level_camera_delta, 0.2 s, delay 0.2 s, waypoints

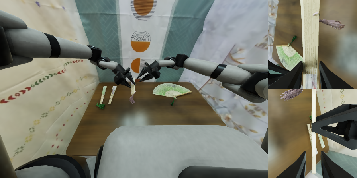R 36 287 365, -77 60 -22, -64 -72 26, 24. L -9 298 322, 64 72 -25, -77 60 -22, 27. Base. Camera 533, 0 72 70, 100 0 0

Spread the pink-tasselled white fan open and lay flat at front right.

R488514516500502499500 L500500501500500500473 B500500500
